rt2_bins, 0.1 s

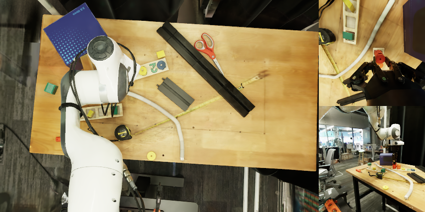R 716 117 74, 0 0 -100, 91 41 0, 35. Camera 547 -51 1023, 6 1 -100, 12 -99 0

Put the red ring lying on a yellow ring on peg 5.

0 128 128 127 128 128 128 255
